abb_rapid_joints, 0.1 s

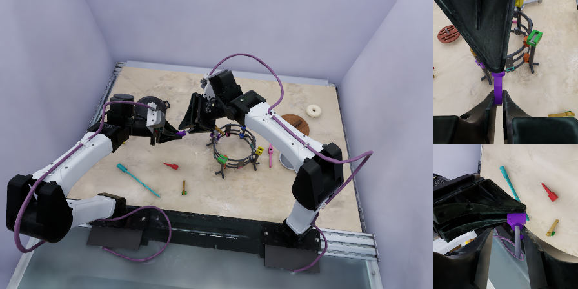R joints 43 102 93 -35 -30 45, 269 86 240, 11 78 -61, 22 -62 -75, 38. L joints -10 68 43 -12 66 43, 260 117 198, 17 -95 -25, -98 -14 -12, 8. Camera -118 -37 864, 47 3 -88, 10 -99 2
T_ROB_R: MoveAbsJ [42.6,102.2,92.9,-35.0,-30.2,45.1], vmax, fine, tool0;
T_ROB_R: g_MoveTo 38.2;
T_ROB_L: MoveAbsJ [-10.0,68.4,42.7,-11.9,66.2,42.7], vmax, fine, tool0;
T_ROB_L: g_MoveTo 7.8;

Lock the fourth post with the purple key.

T_ROB_R: MoveAbsJ [43.1,103.2,91.3,-33.8,-28.7,46.0], vmax, fine, tool0;
T_ROB_R: g_MoveTo 39.2;
T_ROB_L: MoveAbsJ [-10.0,68.4,42.7,-12.0,66.2,42.7], vmax, fine, tool0;
T_ROB_L: g_MoveTo 0.0;
